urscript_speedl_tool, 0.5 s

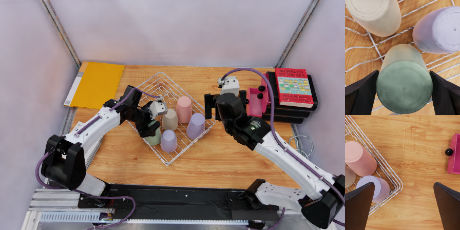R 180 701 466, -3 44 90, 99 -8 7, 85. L -99 842 451, 61 77 17, 28 -1 -96, 69. Camera 974, -1 86 52, 100 1 0

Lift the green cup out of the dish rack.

speedl(in_tool([0.003, -0.017, -0.001, 0.13, 0.07, -0.02]), a=5) # right
rq_move(117) # right
speedl(in_tool([0.070, 0.000, -0.084, 0.00, -0.01, 0.00]), a=5) # left
rq_move(171) # left
